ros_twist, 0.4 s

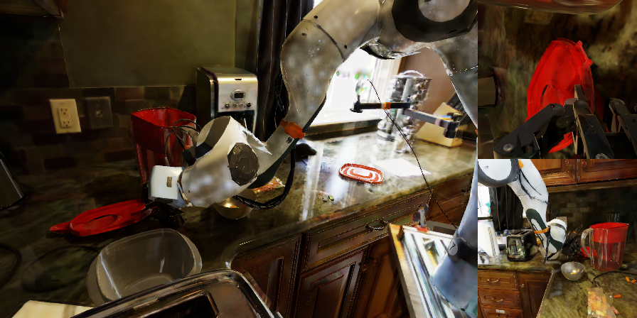R 734 150 42, 78 -18 -60, -61 -2 -79, 13. Camera 343 594 413, 31 -87 -37, -94 -35 4

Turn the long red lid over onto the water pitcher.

twist: {linear: {x: -0.017, y: 0.001, z: 0.134}, angular: {x: 0.19, y: 0.11, z: -0.05}}
gripper: {position: 0.000}
